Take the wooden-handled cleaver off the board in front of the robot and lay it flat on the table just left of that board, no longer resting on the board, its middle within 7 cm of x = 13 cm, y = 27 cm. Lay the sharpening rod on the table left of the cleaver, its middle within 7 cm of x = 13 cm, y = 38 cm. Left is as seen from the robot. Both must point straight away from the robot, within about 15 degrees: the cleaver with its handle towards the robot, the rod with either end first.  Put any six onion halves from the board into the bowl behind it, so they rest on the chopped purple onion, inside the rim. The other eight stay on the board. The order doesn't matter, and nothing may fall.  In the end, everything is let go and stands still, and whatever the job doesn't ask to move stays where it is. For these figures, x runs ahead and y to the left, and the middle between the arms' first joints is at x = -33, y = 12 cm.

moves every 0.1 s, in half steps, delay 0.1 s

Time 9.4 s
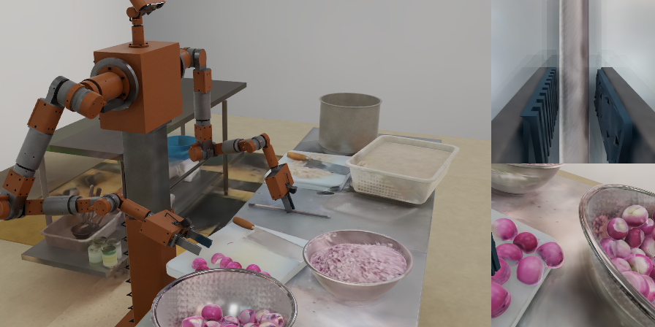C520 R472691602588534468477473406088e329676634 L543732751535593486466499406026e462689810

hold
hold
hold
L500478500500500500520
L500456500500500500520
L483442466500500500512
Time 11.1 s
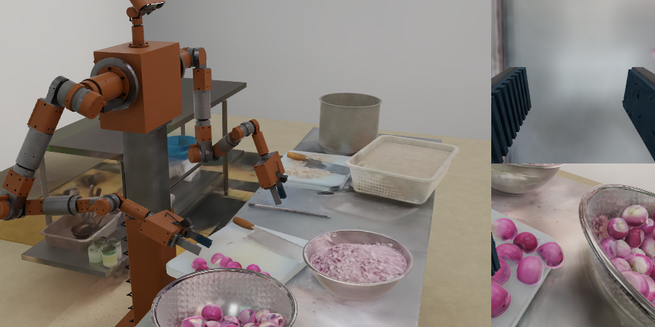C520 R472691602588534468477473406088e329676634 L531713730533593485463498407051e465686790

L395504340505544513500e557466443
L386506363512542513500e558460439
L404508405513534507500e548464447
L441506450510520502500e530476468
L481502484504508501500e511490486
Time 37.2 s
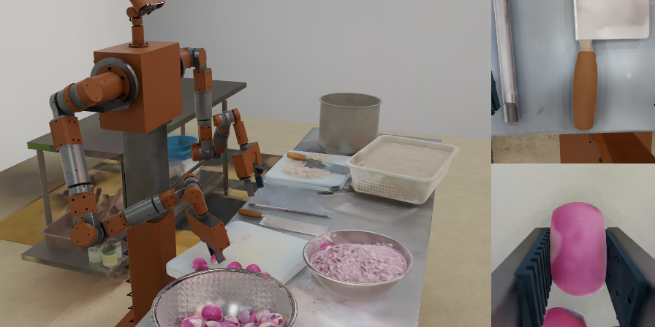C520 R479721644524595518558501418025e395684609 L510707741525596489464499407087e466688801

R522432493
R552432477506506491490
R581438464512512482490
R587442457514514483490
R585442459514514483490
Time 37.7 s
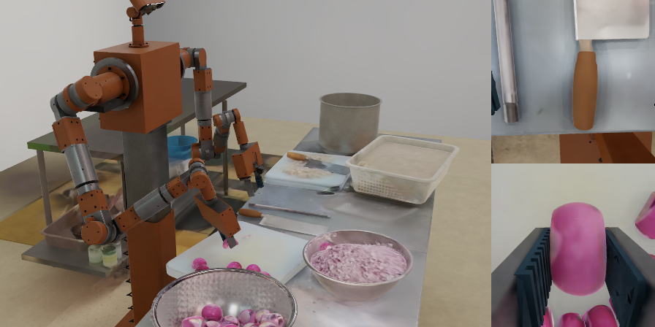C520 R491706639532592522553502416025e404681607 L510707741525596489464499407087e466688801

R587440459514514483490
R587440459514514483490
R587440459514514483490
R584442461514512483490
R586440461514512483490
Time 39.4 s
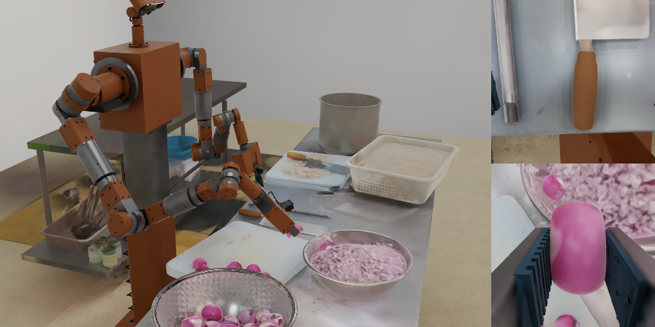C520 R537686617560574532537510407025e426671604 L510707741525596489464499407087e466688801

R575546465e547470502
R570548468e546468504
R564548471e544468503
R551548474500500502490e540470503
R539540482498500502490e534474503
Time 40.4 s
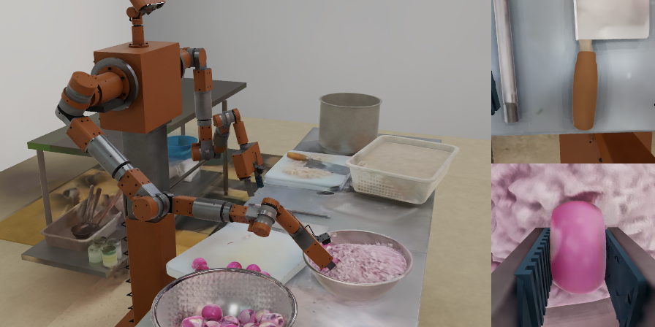C520 R560705606558575531536510407025e442659605 L510707741525596489464499407087e466688801

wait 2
R500504498
R500508498
R500504500
R500506502
R500508500
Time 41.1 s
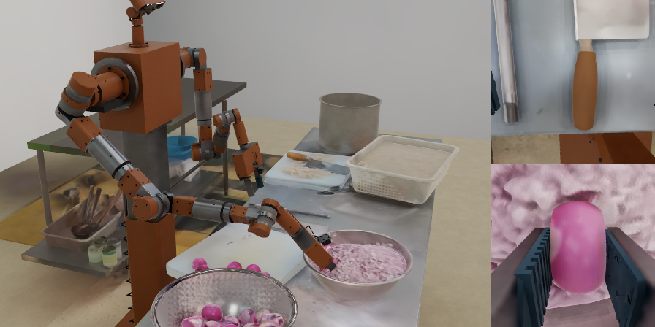C520 R561706605559575531536509407025e442659606 L510707741525596489464499407087e466688801

R500506500
R500506500
R500508500
R500506500
R500500500
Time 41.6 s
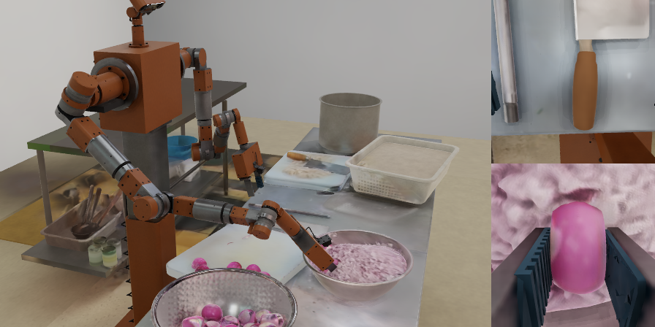C520 R561707605559574531537509407025e443659606 L510707741525596489464499407087e466688801

hold
R498500500
hold
R500500500500500500514
R500500500500500500509
R500502500500500500506
hold
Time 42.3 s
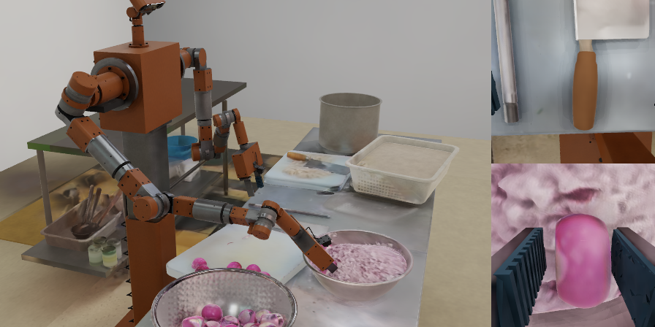C520 R561707605559574531537509407034e442659606 L510707741525596489464499407087e466688801

hold
hold
R497474497
R493448496
R458440507501516504533
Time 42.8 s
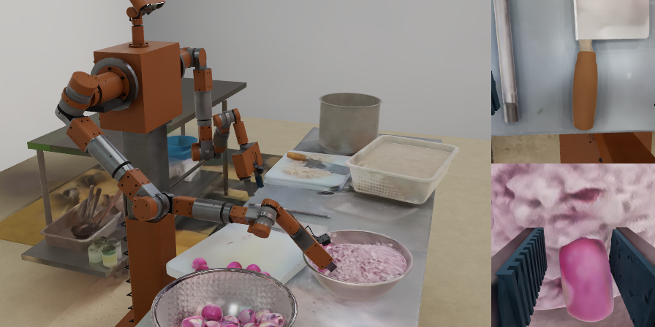C520 R560702606559574531537510408034e440661606 L510707741525596489464499407087e466688801

R424440520502532511533
R410448528499536512524
R412444528500536510511
R449468518501520506500
R489492506
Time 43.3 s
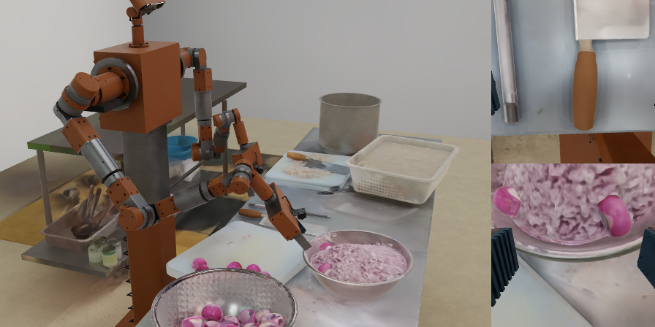C520 R542689611558580516510513401067e432669607 L510707741525596489464499407087e466688801

hold
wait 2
R493508505500502502500e495506505
R474530515498508508500e486518517
R450554530499516514500e474532535
R425574545500524520500e462544551
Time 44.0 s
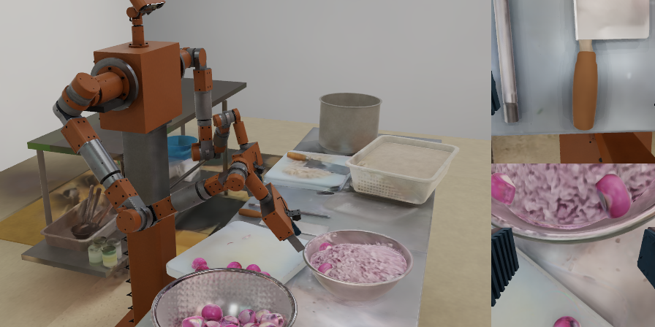C520 R536694613554583511501512401067e427673611 L510707741525596489464499407087e466688801

R403584553499532524500e449552565
R385582557499538524500e438554577
R371574558497546522500e428552587
R361560556498554520500e418548593
R355544555501558516500e416540594
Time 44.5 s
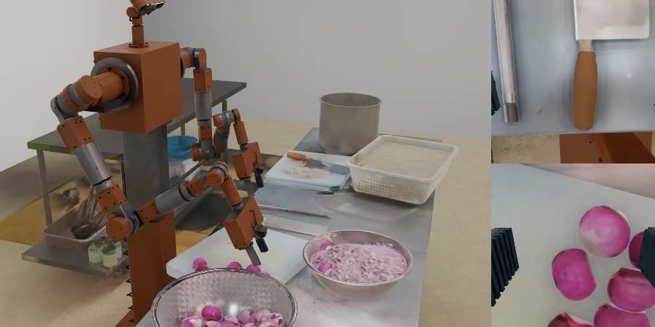C520 R508712624537592492464507407067e414684628 L510707741525596489464499407087e466688801

R356528549499558512500e415530592
R362516544500558508500e416522586
R373506536501554506500e424512578
R391498530501546504500e437506564
R417496523500536502500e453502549
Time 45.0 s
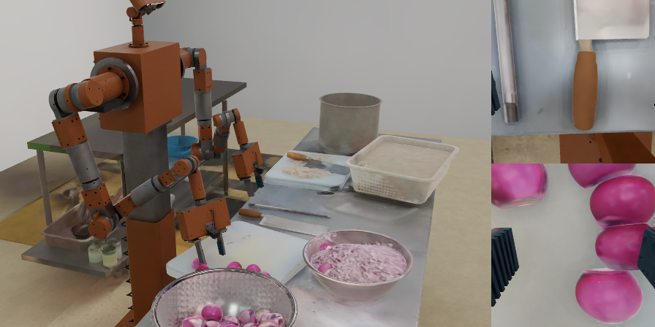C520 R473717634520595476421501438067e394690649 L510707741525596489464499407087e466688801

R452498514500522502500e471500529
R482498506502508500500e489500512
hold
hold
hold
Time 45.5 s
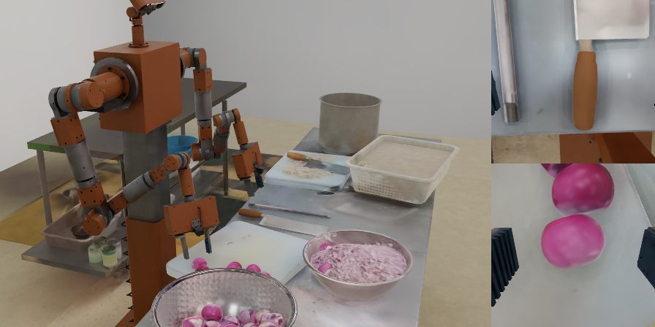C520 R464716637515595474414500449067e388690655 L510707741525596489464499407087e466688801

hold
R502504500500490500500
R504510499498480500500
R503512497498478500500
R501512496500478500500
R500518498500486502500
R498526498
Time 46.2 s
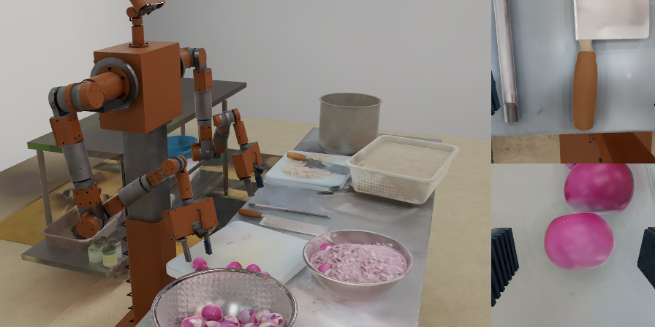C520 R465719637519595477423500436067e385691651 L510707741525596489464499407087e466688801

R498528500
R498520500
R500512500
R500510502
R500506502500502500460
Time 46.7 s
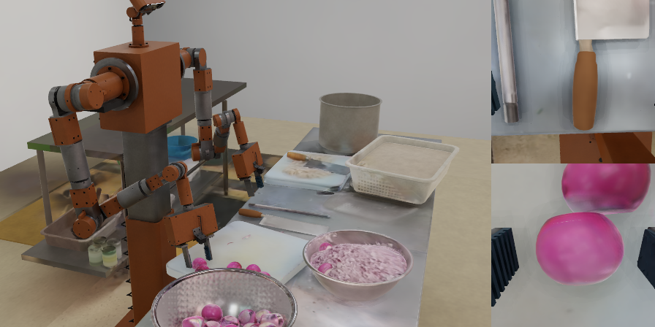C520 R465724637519595477424500435067e382691651 L510707741525596489464499407087e466688801

R498502500500502500460
R500500500500500498460
R500500500500500500460
R500502500500500500460
R500500500500500500460
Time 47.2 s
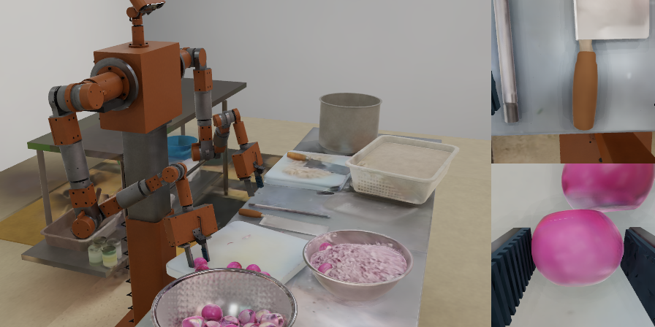C520 R465724637520595477424500435047e382691651 L510707741525596489464499407087e466688801

R498482500
R500464500
R513444499
R523432497
R559434490496484491490
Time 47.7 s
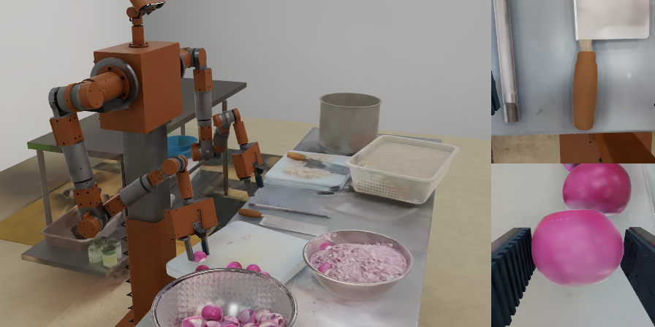C520 R466714637518595477424499435047e389690649 L510707741525596489464499407087e466688801

R589438485494470482490
R594440480492466482490
R593440479490466481490
R593440479490466481490
R593442479491466484490
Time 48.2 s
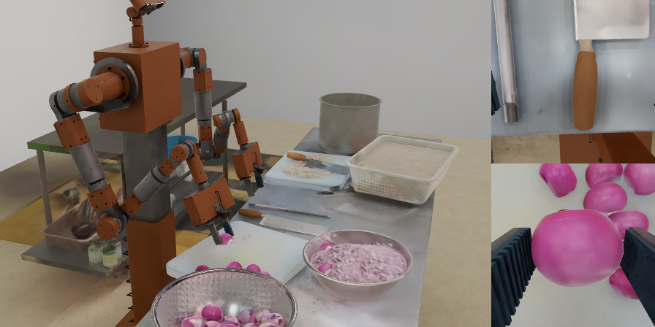C520 R490699633541589480448505415047e405688640 L510707741525596489464499407087e466688801

R593442479491468484490
R594440480492468482490
R592440481492466482490
R593440479490466481490
R552466485494482490490
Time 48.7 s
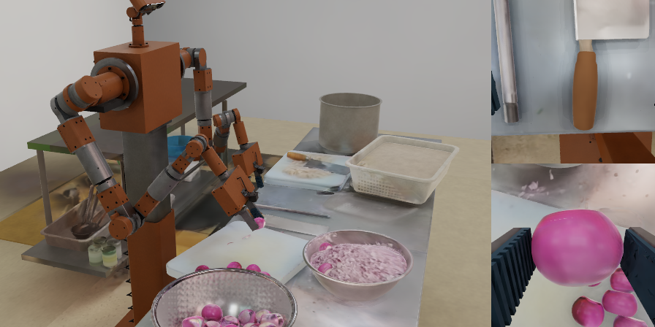C520 R512685630558580489476504403047e416684630 L510707741525596489464499407087e466688801

R512492492
hold
hold
R508502500e502500500
R529508496500498498490e508496500
R553520493500494498490e515492499
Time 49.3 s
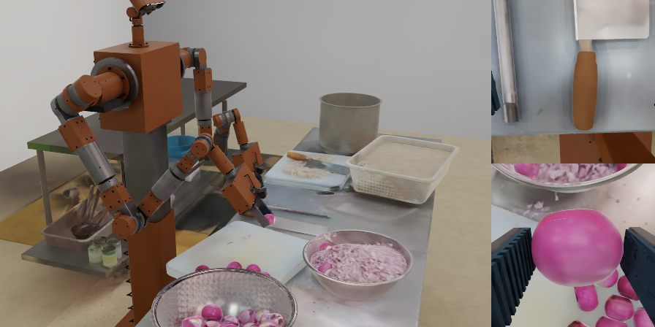C520 R519683627561578490480503402047e421681626 L510707741525596489464499407087e466688801

R574530489498492498490e523488499
R589538487498492498490e529484498
R593544485498492498490e533482497
R592548483498492498490e533482497
R585550484498492498490e533480497
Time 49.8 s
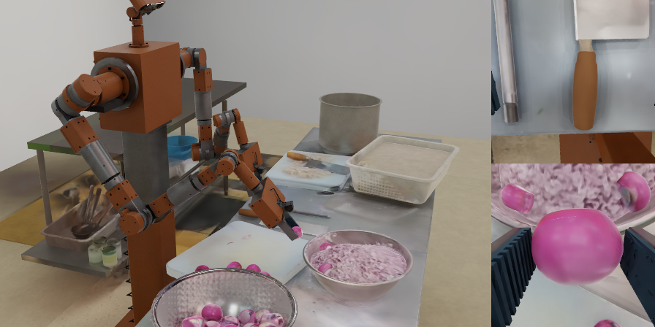C520 R542694623564576494488502401047e427678625 L510707741525596489464499407087e466688801

R575550486498494498490e529482498
R562544487e525484499
R543534489498498498490e518488500
R524520493e508494500
R509510498e504498499
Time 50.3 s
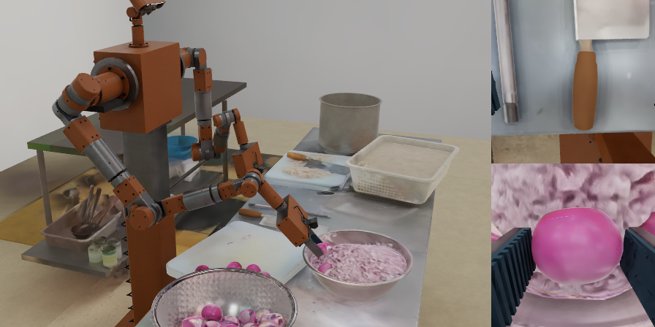C520 R556704620566575495491501400047e433674625 L510707741525596489464499407087e466688801

hold
hold
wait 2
R500504500
R500506500
R500508500
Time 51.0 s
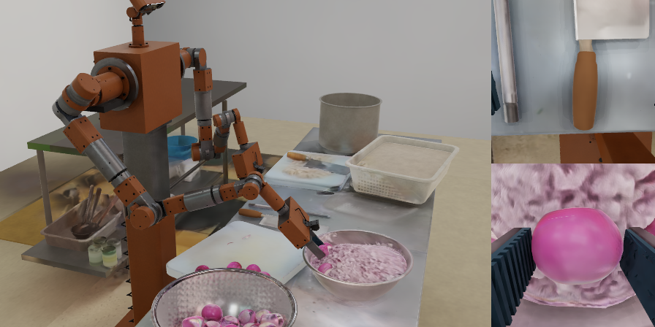C520 R557704620566575495491501400047e433674625 L510707741525596489464499407087e466688801

R500510500
R498508500
R498506500
R500508500
R500506502
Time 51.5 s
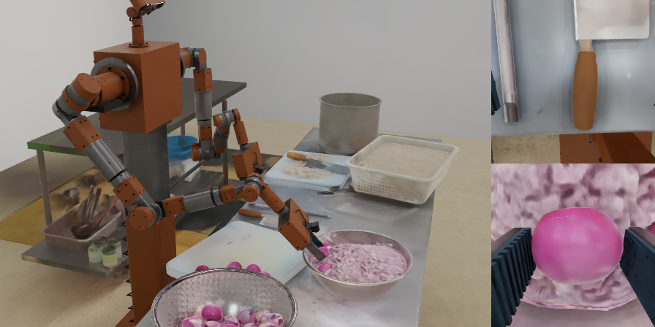C520 R557706620567574495491501400047e433674625 L510707741525596489464499407087e466688801

R500508502
R500500500
R500500500
hold
hold
R500502500500500500514
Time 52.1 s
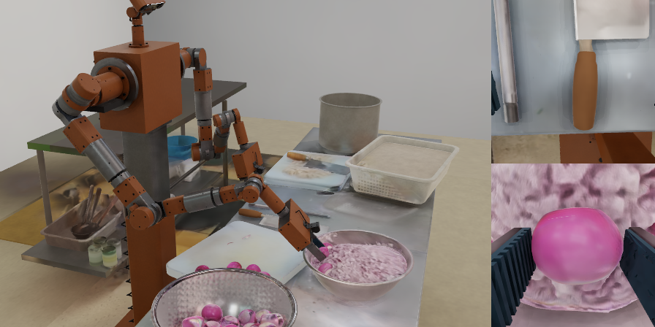C520 R557706620567574495491502400047e433674625 L510707741525596489464499407087e466688801

R500502500500500500509
R500502500500500500507
hold
hold
hold
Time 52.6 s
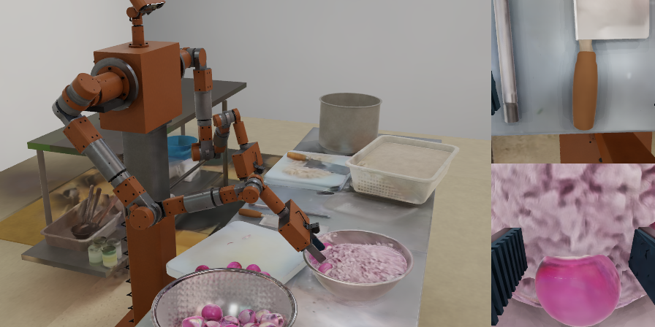C520 R557706620567574495491502400057e433674625 L510707741525596489464499407087e466688801

R496474501
R491448502
R456438503505514507507
R421440503507530516507
R414438508507532516500
